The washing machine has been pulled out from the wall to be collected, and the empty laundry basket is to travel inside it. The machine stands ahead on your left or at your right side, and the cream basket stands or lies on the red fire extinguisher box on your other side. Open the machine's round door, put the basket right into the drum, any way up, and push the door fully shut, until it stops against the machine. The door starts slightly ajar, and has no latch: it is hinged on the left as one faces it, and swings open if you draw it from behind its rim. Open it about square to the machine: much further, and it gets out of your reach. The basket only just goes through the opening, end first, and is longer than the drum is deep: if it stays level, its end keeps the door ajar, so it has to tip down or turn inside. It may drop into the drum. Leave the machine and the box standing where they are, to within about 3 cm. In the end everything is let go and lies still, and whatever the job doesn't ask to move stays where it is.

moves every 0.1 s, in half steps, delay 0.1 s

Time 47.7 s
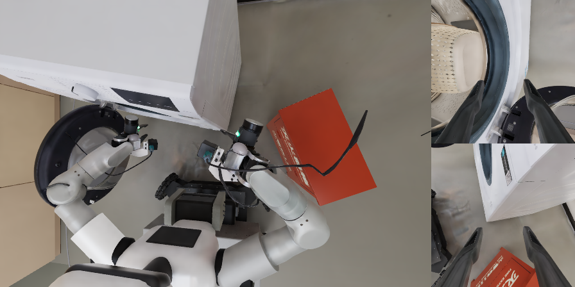C580 R483617254443570544540477589041e533610203 L404671263507592539474540412041e379610215

hold
hold
hold
hold
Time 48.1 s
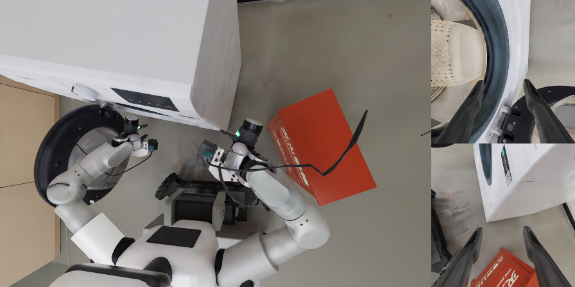C580 R483617254443570544540477589041e533610203 L404671263507592539474540412041e379610215

hold
hold
hold
hold
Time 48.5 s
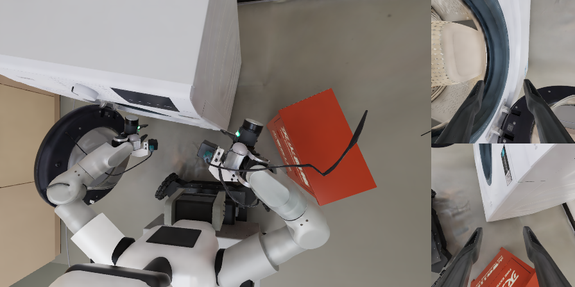C580 R483617254443570544540477589041e533610203 L404671263507592539474540412041e379610215

hold
hold
hold
hold
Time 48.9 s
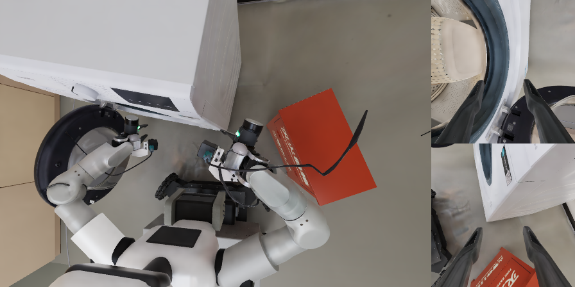C580 R483617254443570544540477589041e533610203 L404671263507592539474540412041e379610214

L488490501504498491460
L476480502508494482460
L459468501513488476475
L454458498516486470494
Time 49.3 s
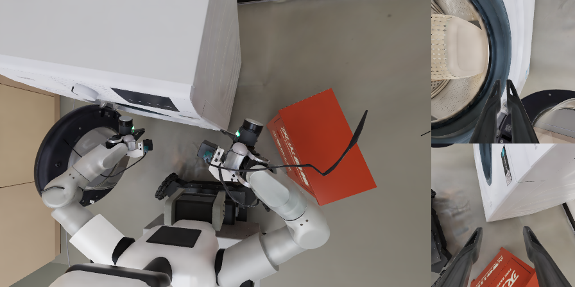C580 R483617254443570544540477589041e533610203 L400669263514589543480545413003e375610211

L439446494521484466500
L430436492527482465500
L421430486531482466500
L415426481534482470500
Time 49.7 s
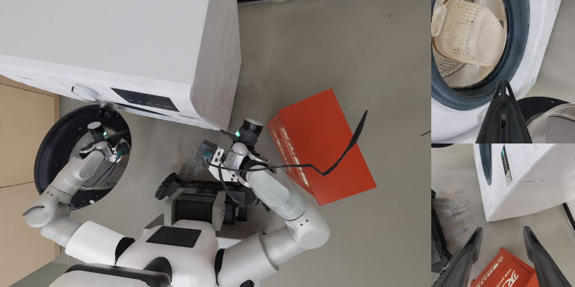C580 R483617254443570544540477589041e533610203 L388657261530575559503561421000e365609197

L412424475536484477500
L411422469538486485500
L407424464536486494500
L405424461533486503500
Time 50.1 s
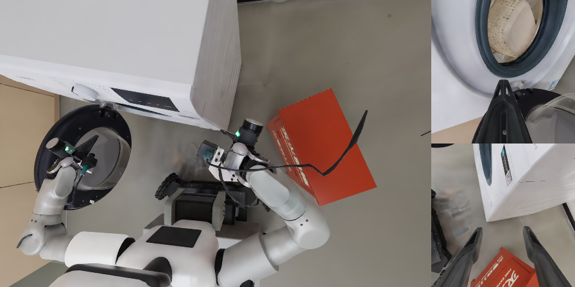C580 R483617254443570544540477589041e533610203 L370641255533552579519578440000e360611180

L403430455529484510500
L400434451524482515500
L398444450515480521500
L395452446510478524500e504488474
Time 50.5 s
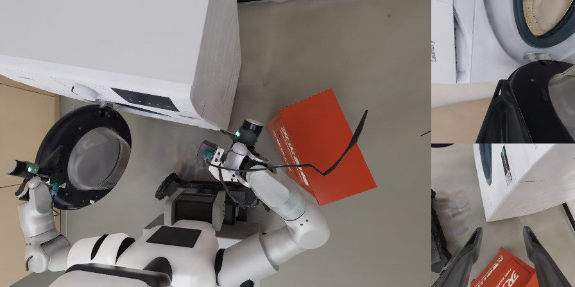C580 R483617254443570544540477589041e533610203 L350627246519538590516589458000e360614168

L394464442502478526500e504478481
L395482438490476529500
L404500440478476530500
L412516440470476532500
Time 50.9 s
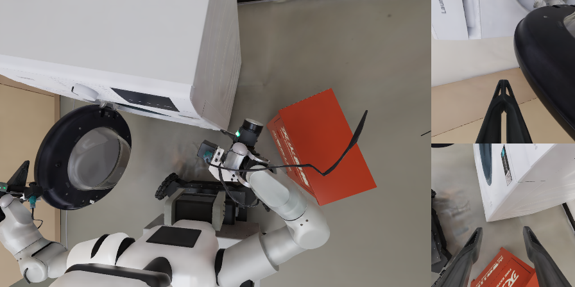C580 R483617254443570544540477589041e533610203 L328620234497541591504591459000e360611165

L438536463463486527500
L459548483458494522500
L479550499461500517500
L491548506466504512500
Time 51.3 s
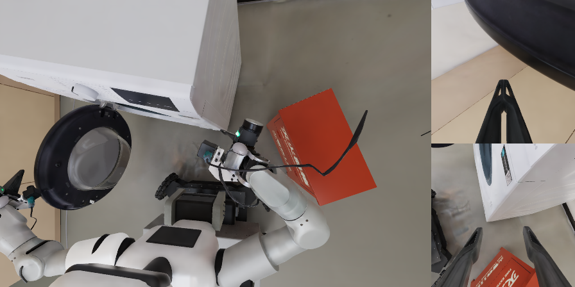C580 R483617254443570544540477589041e533610203 L316628228479562576492576436000e360609169

L496538507473504508500
L497528505481502506500
L516516496489508498500
L533508492495514489500
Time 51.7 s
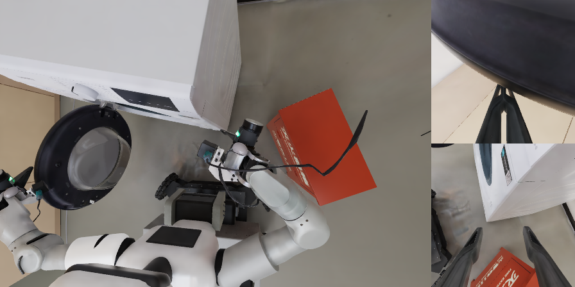C580 R483617254443570544540477589041e533610203 L316634229478573565485564424000e359609173

L547504483496520484500
L561502480498526482500
L576502480495530481500e508478463
L588500482495536481500e510474465
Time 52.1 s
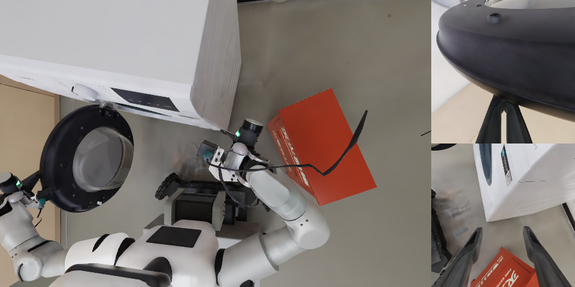C580 R483617254443570544540477589041e533610203 L328635227499575566479564426000e360608167

L600504487492542485500
L606502496495544487500
L613500509499546488500
L611498517502546491500
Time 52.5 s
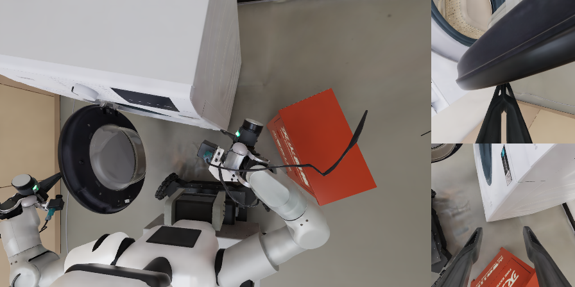C580 R483617254443570544540477589041e533610203 L350636226528576559464565433000e361605163

L610496532504546493500
L610498542505546495500
L607498555508544498500
L601498563508540500500
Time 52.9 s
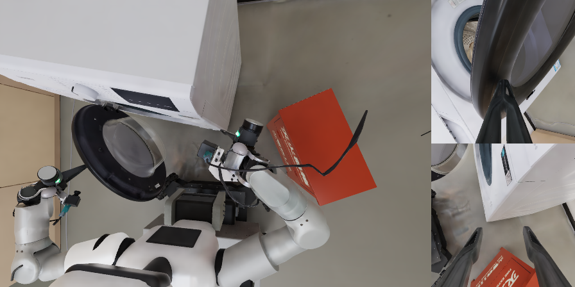C580 R483617254443570544540477589041e533610203 L374636233549573548447569450000e360607169

L592498571511530504500
L584498577515522505500
L567498575516514507500
L555498569514508507500
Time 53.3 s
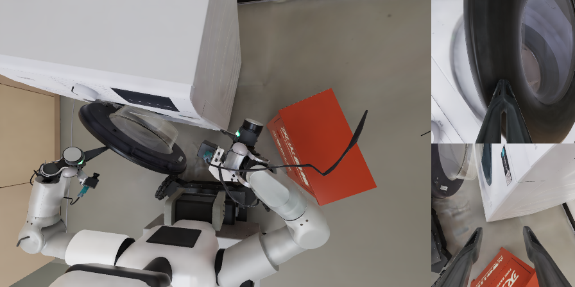C580 R483617254443570544540477589041e533610203 L392635248556570544437571468000e361610185

L541498560513504505500
L531498552513500505500
L523498544511498504500
L519498539509496504500e517514531
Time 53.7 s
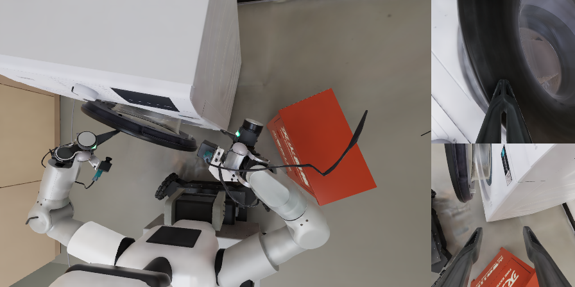C580 R483617254443570544540477589041e533610203 L400635260554568549433571476000e365612197

L514498536509496504500
L513502530507496503500
L506502515
L501500504
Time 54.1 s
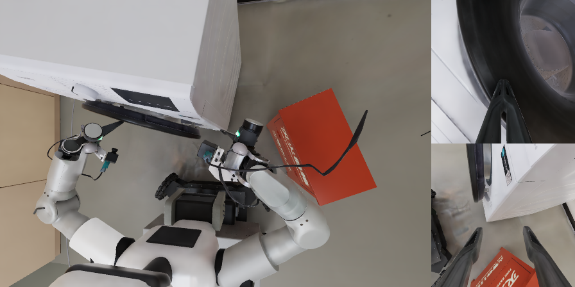C580 R483617254443570544540477589041e533610203 L403635267551566554432570478000e367614202

hold
hold
hold
L499500504
L500500508
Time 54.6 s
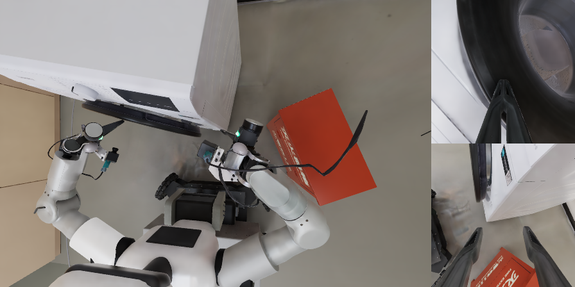C580 R483617254443570544540477589041e533610203 L403635267551566555432570478000e368614203

L503500512
L503500514
L503500514
L503500514
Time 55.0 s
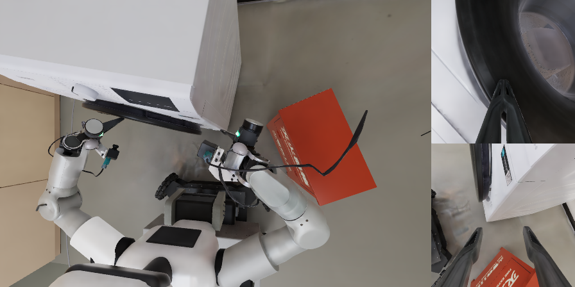C580 R483617254443570544540477589041e533610203 L404635270551566555432570478000e369615205

L502500510
L501500506
hold
Le500490498
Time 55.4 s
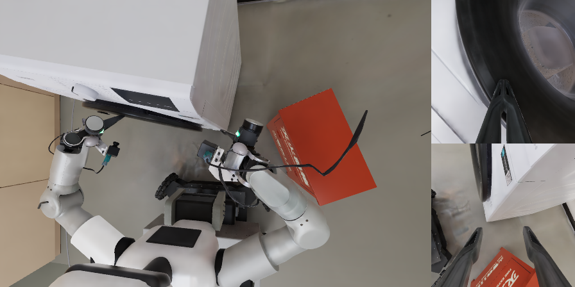C580 R483617254443570544540477589041e533610203 L404635272551566555432570478000e370614206

Le500490498
L498496500
hold
hold
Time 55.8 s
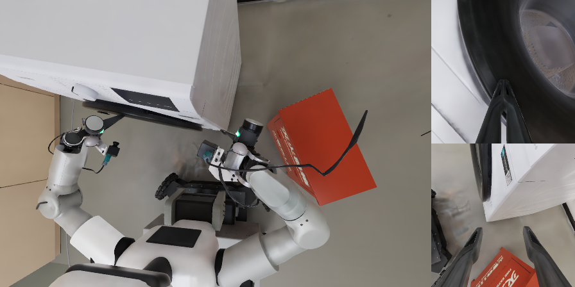C580 R483617254443570544540477589041e533610203 L404635272551566555432570479000e370614206

hold
hold
hold
hold
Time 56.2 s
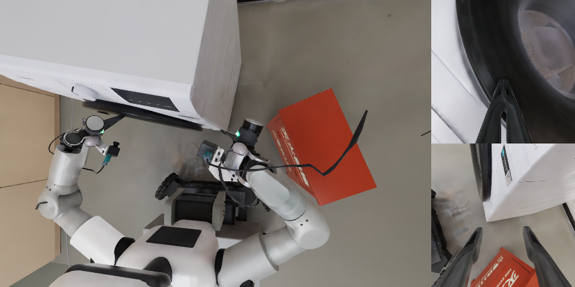C580 R483617254443570544540477589041e533610203 L404635272551566555432570478000e370613206

hold
L500500502
hold
L501500504
L501502504
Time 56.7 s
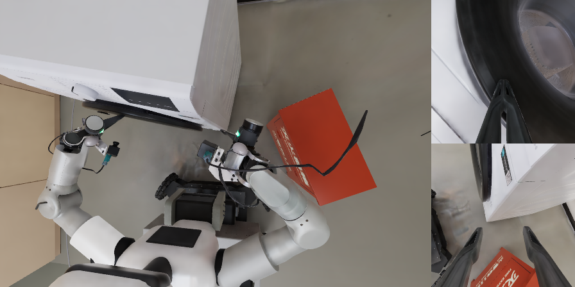C580 R483617254443570544540477589041e533610203 L404635272551566555432570478000e370613206

hold
hold
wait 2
L497498488500500500540
L495496477500500500540
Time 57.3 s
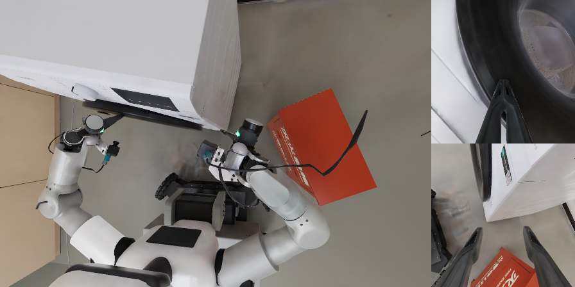C580 R483617254443570544540477589041e533610203 L404635272551566555432570479005e370613206

L486494464500498500530
L484494457500498500511
L481494455
L483494455
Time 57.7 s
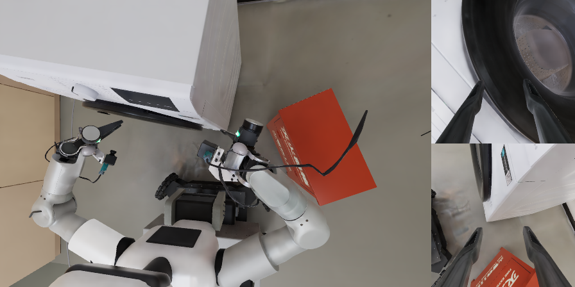C580 R483617254443570544540477589041e533610203 L402634264551566555432570479041e366612200

L486496466
L489498480
L494498491
L497500497
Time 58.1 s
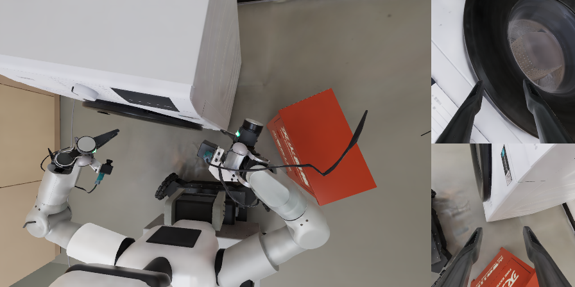C580 R483617254443570544540477589041e533610203 L400633258551566555432570479041e363611194

hold
hold
hold
hold
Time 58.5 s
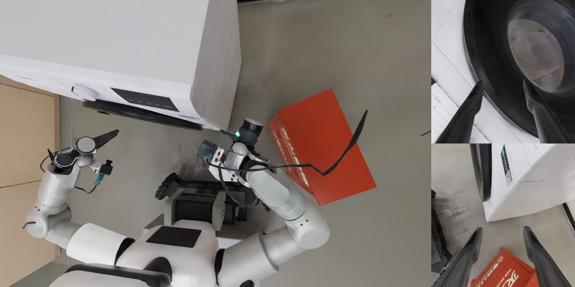C580 R483617254443570544540477589041e533610203 L400633258551566555432570479041e363611194

hold
hold
hold
hold
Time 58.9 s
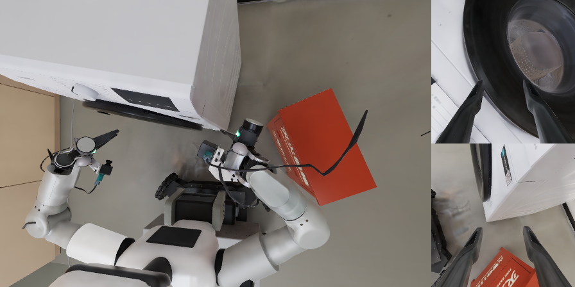C580 R483617254443570544540477589041e533610203 L400633258551566555432570478041e363611194

hold
hold
hold
hold
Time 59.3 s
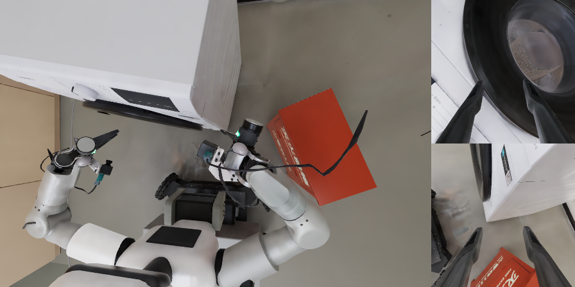C580 R483617254443570544540477589041e533610203 L400633258551566555432570478041e363611194

hold
hold
hold
hold
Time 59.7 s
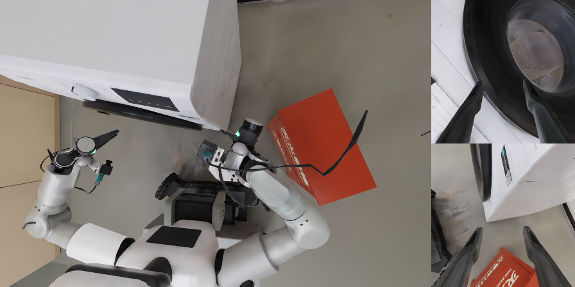C580 R483617254443570544540477589041e533610203 L400633258551566555432570478041e363611194

done
